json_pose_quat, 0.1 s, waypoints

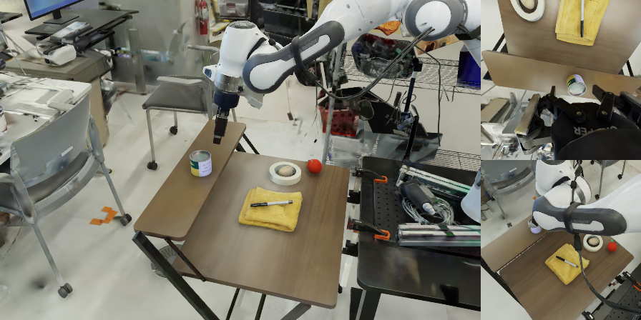R 783 36 242, 21 4 -98, -24 97 -2, 88. Camera 393 1059 882, 25 -80 -55, -95 -30 0
{"arm": {"position": [0.783, 0.036, 0.242], "rotation": [0.107, -0.123, 0.987, 0.005], "gripper": 0.088}}

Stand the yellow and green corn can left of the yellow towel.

{"arm": {"position": [0.841, 0.072, 0.246], "rotation": [0.118, -0.046, 0.992, 0.006], "gripper": 0.089}}
